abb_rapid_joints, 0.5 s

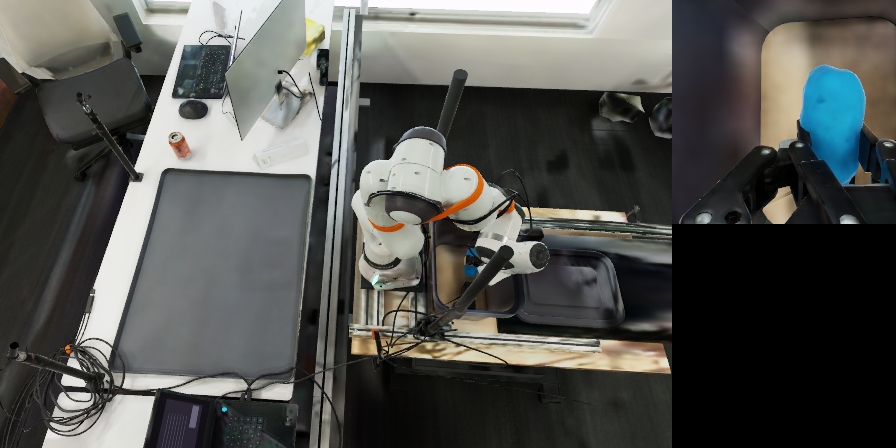R joints 42 11 126 -158 9 134 74, 315 -6 128, -22 32 -92, 97 2 -23, 36. Camera -101 -597 1481, -4 46 -89, 100 7 0
MoveAbsJ [41.8,11.0,125.7,-157.9,9.1,133.9,73.8], vmax, fine, tool0;
g_MoveTo 35.7;

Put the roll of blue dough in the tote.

MoveAbsJ [52.3,-2.8,128.5,-162.5,27.4,151.3,63.6], vmax, fine, tool0;
g_MoveTo 0.0;
